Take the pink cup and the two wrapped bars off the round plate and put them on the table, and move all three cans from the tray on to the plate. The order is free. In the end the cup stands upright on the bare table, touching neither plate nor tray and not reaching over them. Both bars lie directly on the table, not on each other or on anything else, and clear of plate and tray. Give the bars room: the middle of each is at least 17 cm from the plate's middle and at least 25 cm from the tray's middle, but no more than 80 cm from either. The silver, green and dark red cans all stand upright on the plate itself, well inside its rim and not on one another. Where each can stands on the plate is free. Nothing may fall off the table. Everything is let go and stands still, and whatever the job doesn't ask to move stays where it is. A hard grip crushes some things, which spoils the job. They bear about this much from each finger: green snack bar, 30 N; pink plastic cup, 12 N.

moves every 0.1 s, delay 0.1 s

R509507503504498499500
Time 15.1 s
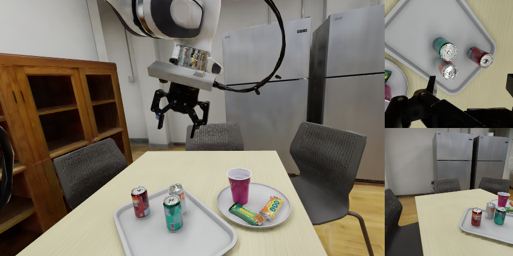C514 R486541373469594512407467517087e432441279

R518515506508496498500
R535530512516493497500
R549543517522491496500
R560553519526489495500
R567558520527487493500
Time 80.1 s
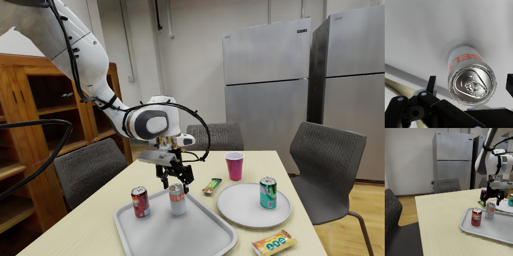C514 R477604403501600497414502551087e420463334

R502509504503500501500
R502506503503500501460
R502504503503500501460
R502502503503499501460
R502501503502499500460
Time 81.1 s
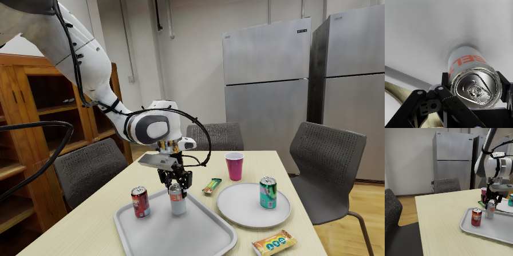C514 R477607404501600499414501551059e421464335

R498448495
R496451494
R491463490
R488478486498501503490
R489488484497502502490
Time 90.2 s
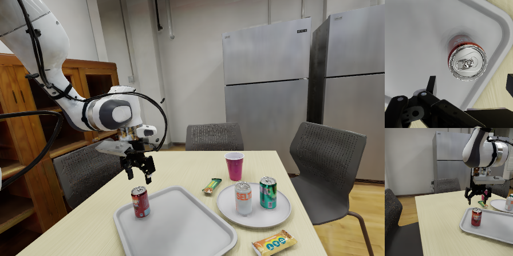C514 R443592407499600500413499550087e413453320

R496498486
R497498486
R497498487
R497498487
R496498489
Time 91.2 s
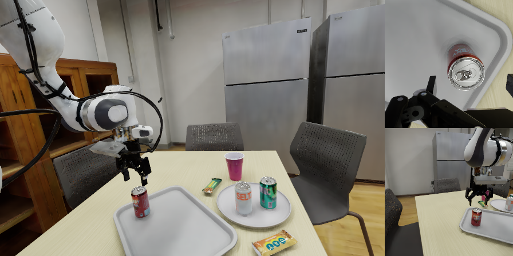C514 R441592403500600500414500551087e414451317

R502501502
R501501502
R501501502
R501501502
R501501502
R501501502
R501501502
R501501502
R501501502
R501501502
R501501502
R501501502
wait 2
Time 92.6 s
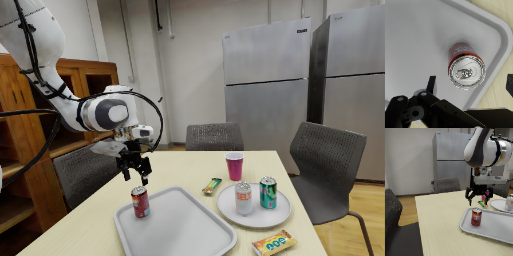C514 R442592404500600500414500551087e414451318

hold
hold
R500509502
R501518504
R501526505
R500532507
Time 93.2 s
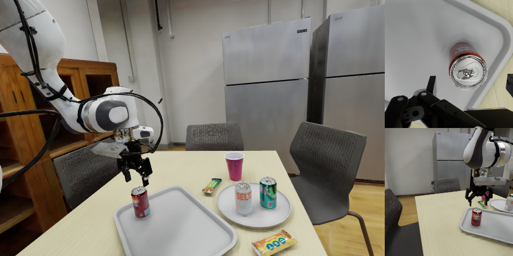C514 R442594404501600499414501551087e413452319

R501531506
R501529505
R501523505
R500518504
R500513504
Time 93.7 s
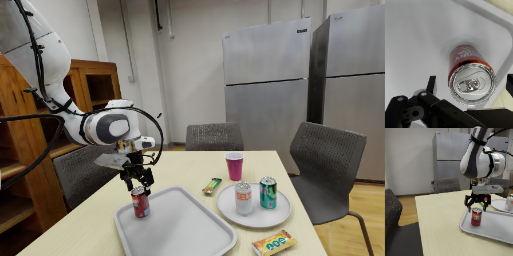C514 R442603404502600498414503551087e410457326

R499510503
R499507503502500502460
R499505503502500502460
R499503503502500502460
R499502502502500503460
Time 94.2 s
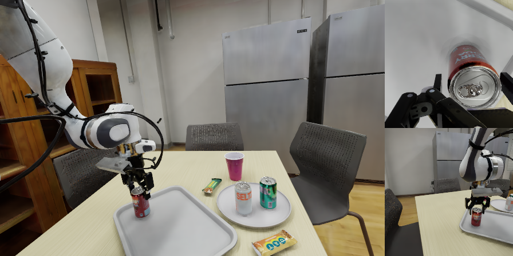C514 R442606405503600498414503551070e410459329

R499501502501500503465
R498501502501500503472
R498493499501500502472
R497484495501500502472
R496466495
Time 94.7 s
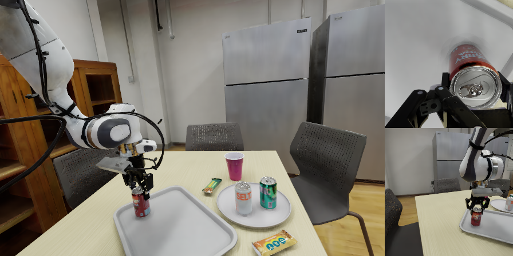C514 R443606405502600499414502551059e411459328

R496449494
R496452492
R493463489499501503490
R492478486499501503490
R493488485498501502490
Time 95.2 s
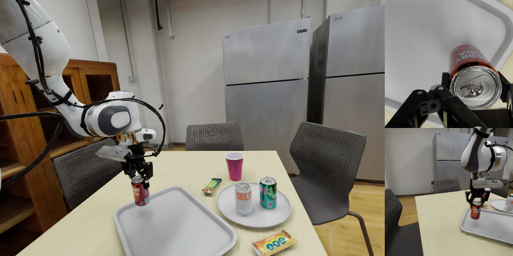C514 R443596408501600502414500550059e412455323

R495493485
R495493487
R495493490
R496493494
R498494497
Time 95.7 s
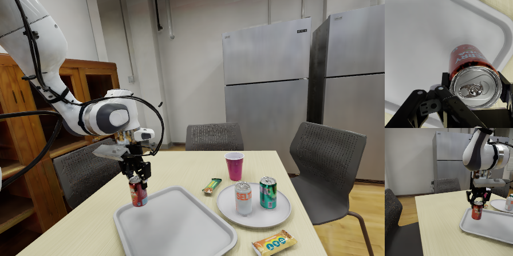C514 R442595405501600500414501551059e413453320

R500497499
hold
hold
R501502501
R501502502
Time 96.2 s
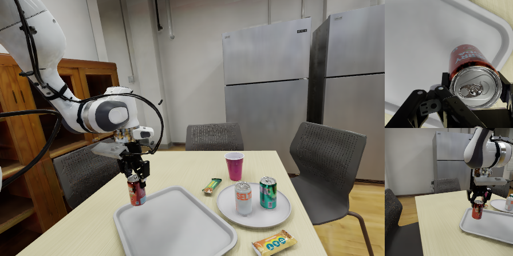C514 R442593404500600500414500551059e414452318

R501502502
R501502502
R501502502
R501502502
R501502502
R501502502
R501502502
R500501502
R500500503
R500500503
R500500503
R500500502
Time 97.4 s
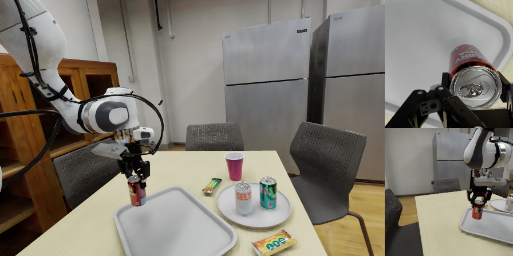C514 R442593404500600500414500551059e414452319

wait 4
R512500502500499500490
R523500504500498500490
R547500507500496500490
R566501509500493500490
R581501511499492501490
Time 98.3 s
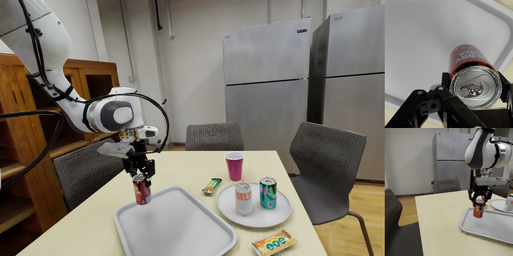C514 R449593405501600500413501550059e415453321

R585502512499491502490
R585503515499491502490
R583504517499490503490
R581505518499490503490
R581506519500490503490
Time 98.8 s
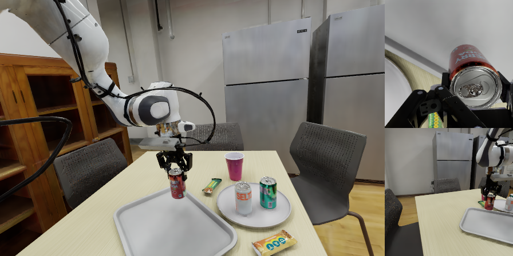C514 R482592408502600500409502541059e425459329

R581507520500490502490
R582507521500489502490
R583507521500489503490
R583507522500489503490
R581507522500490503490
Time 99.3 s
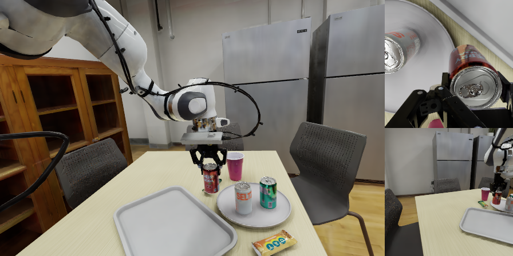C514 R513593413502600499405503531059e439470338

R578507522500491503490
R566513522501491503490
R556518521501491503490
R538526518501493502490
R524531516501495502490
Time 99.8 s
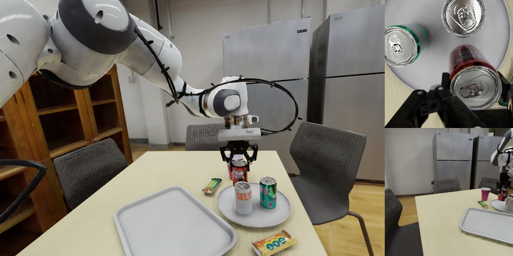C514 R540595416502600499403502522059e455485343

R511531514501497502490
R504527512501497503490
R501520509502498503490
R500514507502498503490
R501507505502498502490
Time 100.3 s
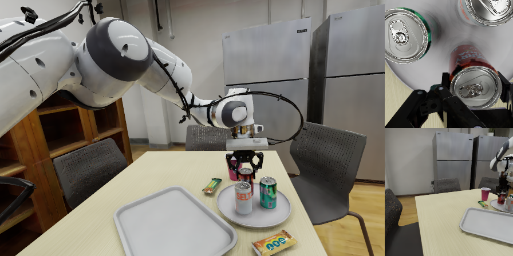C514 R544605419502600498402502520059e460496345

R501503505502498502490
R500501505503498502490
R500501504502499502490
R500501503502499502490
R500501503502499502490
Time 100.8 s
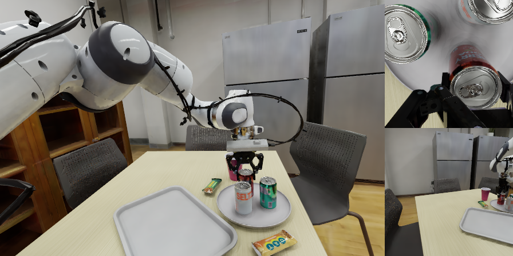C514 R545606419502600498402502520059e460497345

R500502503502499502490
R500502502
hold
hold
hold
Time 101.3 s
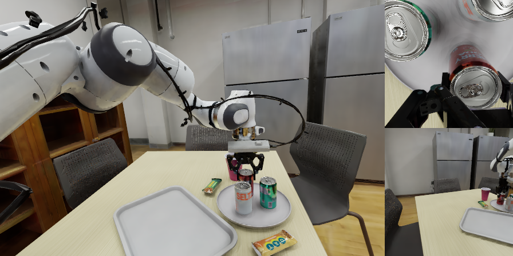C514 R545606420500600500402500519059e461498345

hold
hold
hold
hold
R500500499500500500529
R500500499500500500529
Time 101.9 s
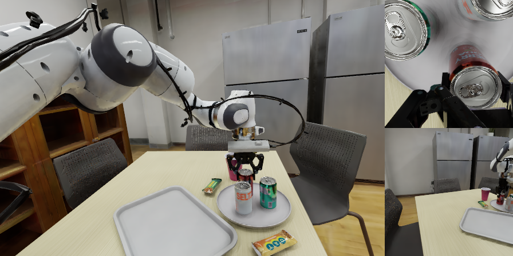C514 R545606420500600500402500519059e461498345

R500499499500500500529
R499498499500500500521
R499491498500500500512
R499482498
R499473497
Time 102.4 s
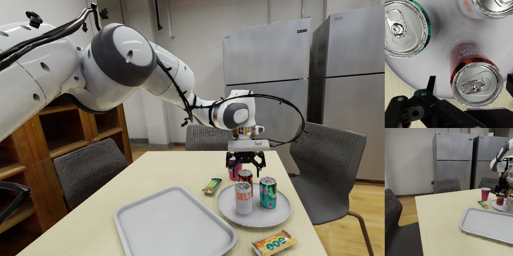C514 R545605421500600500402500519087e461498345

R498466496
R496457493
R493451489
R489453483
R483456477497499499500
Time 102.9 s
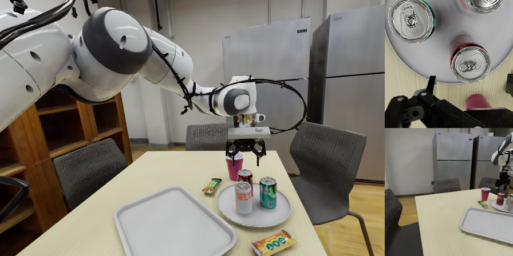C514 R546592422499600503402499519087e460492343

R481468475496499500500
R481478476496499500500
R485489479496500500500
R489496482497500499500
R492501484497500499500
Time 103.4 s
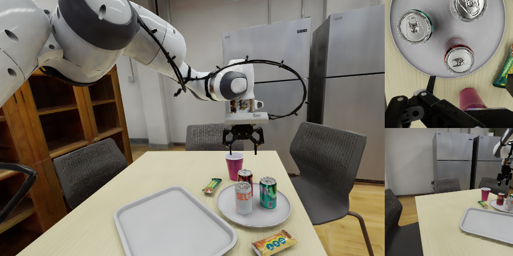C514 R542581419499600503402498519087e457483340

R493502486497499498500
R494501488497499498500
R495500490497499498500
R496500492
R497501493
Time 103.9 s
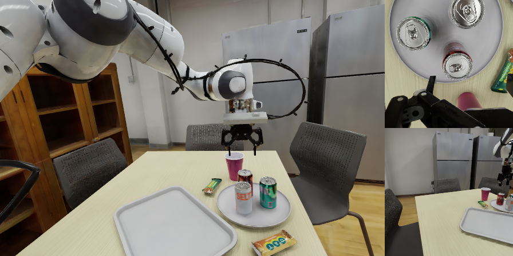C514 R541581417499600500402499518087e456481340

R500503495
R501503497
R502502499
R502501501
R501500502
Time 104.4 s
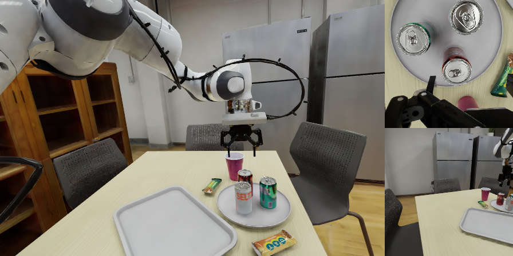C514 R540581415500600499402500518087e454480339

R501500502
R501500502
R501500502
R501500502
R501500502
R501500502
R501500502
R501500502
R501500502
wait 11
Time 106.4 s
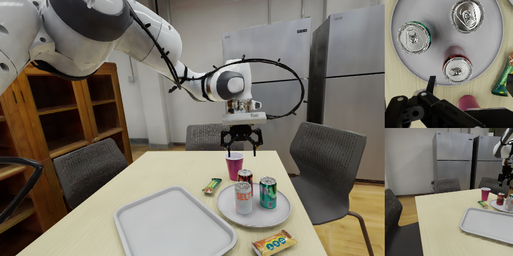C514 R541581416500600499402500518087e454480339

hold
hold
hold
hold
hold
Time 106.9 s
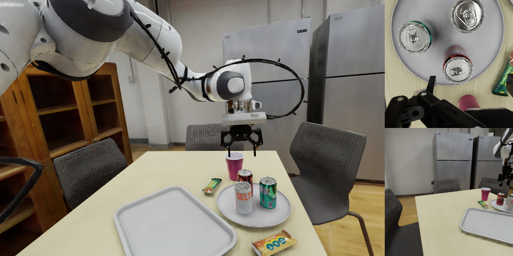C514 R541581416500600500402500518087e455480339

done
